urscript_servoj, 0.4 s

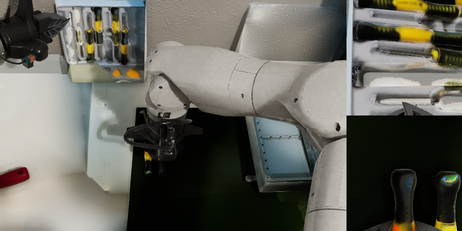R joints 5 -71 -39 -76 -1 -37 53, 426 -85 20, -14 0 -99, 0 100 0, 15. L joints 54 -63 -70 -73 38 -29 -37, 644 116 187, 66 -67 -33, -36 10 -93, 0. Camera -5 -7 922, 50 -10 -86, -5 -99 9
servoj([0.0795, -1.2392, -0.6790, -1.3254, -0.0235, -0.6477, 0.9293]) # right
rq_move(213) # right
servoj([0.9431, -1.1069, -1.2134, -1.2765, 0.6625, -0.5067, -0.6533]) # left
rq_move(255) # left

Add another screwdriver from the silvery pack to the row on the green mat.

servoj([0.0795, -1.2394, -0.6790, -1.3225, -0.0236, -0.6474, 0.9293]) # right
rq_move(174) # right
rq_move(254) # left
